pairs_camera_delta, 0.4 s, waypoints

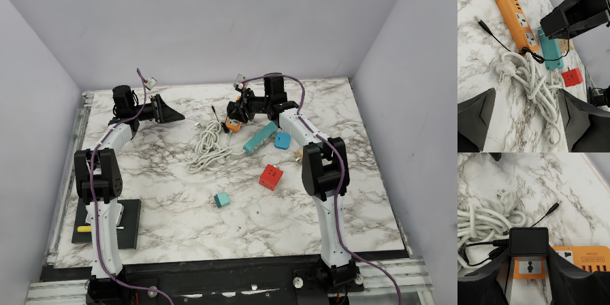R 15 -153 969, -87 -10 48, 33 -85 42, 35. L -179 -135 970, 95 -22 23, 26 11 -96, 75. Camera 889, -1 -45 -89

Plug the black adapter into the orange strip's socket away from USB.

R: position x=+0 y=+11 z=+21 rotation rx=-0.7 ry=+0.3 rz=-0.2 grip=-35 | L: rotation rx=+0.0 ry=-0.1 rz=+0.0 grip=+1
